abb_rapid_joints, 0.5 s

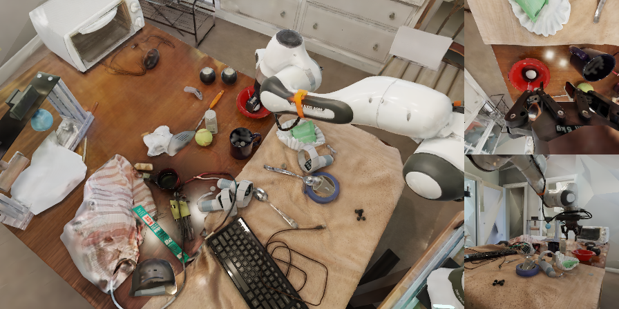R joints 3 53 -1 -63 5 129 -15, 827 45 127, 21 6 -97, -25 97 1, 58. Camera 359 546 1046, 35 -30 -89, -65 -76 0
MoveAbsJ [3.1,53.2,-1.3,-63.1,4.8,129.2,-14.8], vmax, fine, tool0;
g_MoveTo 58.3;

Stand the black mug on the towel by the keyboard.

MoveAbsJ [9.1,48.2,-2.6,-67.8,2.7,121.5,-5.9], vmax, fine, tool0;
g_MoveTo 58.1;
